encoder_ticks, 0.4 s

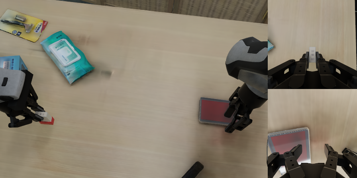R joints -6 27 -2 -122 16 125 28, 468 -272 38, -35 26 -90, -93 0 36, 50. L joints 4 -11 9 -159 -32 141 80, 367 276 132, 4 -36 -93, -100 -7 -2, 13. Camera 115 -35 893, 44 7 -90, 16 -99 0
1980,2353,2027,659,2227,3466,2368,50,2088,1926,2153,240,1682,3657,2960,13

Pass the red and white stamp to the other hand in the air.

1980,2351,2027,657,2226,3468,2370,50,2044,1895,2083,240,1689,3655,2843,0
